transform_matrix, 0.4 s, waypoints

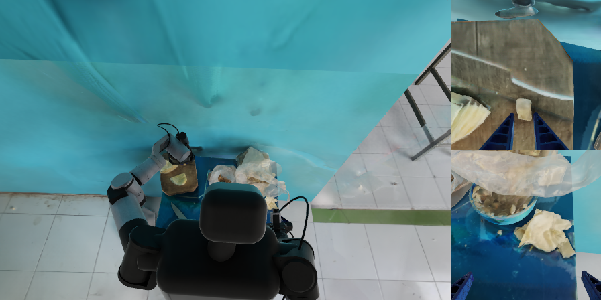R 251 -215 89, 82 12 -56, 14 -99 -1, 103. L 517 213 75, 31 0 -95, 21 -98 7, 20. Camera -134 -2 1277, 53 1 -85, 5 -100 3
right matrix: 0.559 0.143 0.817 0.251 0.074 -0.990 0.123 -0.215 0.826 -0.008 -0.564 0.089; gripper: 0.103
left matrix: 0.929 0.207 0.308 0.517 0.219 -0.976 -0.003 0.213 0.300 0.070 -0.951 0.075; gripper: 0.020

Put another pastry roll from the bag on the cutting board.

left matrix: 0.929 0.201 0.310 0.514 0.214 -0.977 -0.007 0.212 0.302 0.073 -0.951 0.102; gripper: 0.022
